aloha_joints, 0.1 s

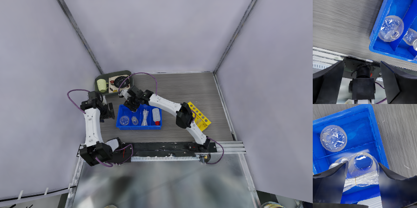R joints 59 132 127 -43 -8 -9, 283 205 156, 21 64 -74, 95 -31 0, 55. L joints 17 64 66 -76 0 0, 172 358 188, 25 8 -96, 29 -96 0, 67. Camera -165 6 966, 50 2 -87, -1 -100 -3
[0.303, 1.121, 1.152, -1.331, 0.000, 0.007, 0.77, 1.031, 2.306, 2.213, -0.748, -0.143, -0.163, 0.64]

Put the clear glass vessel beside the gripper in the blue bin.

[0.303, 1.117, 1.149, -1.328, -0.004, 0.004, 0.77, 1.027, 2.299, 2.164, -0.676, -0.141, -0.161, 0.16]
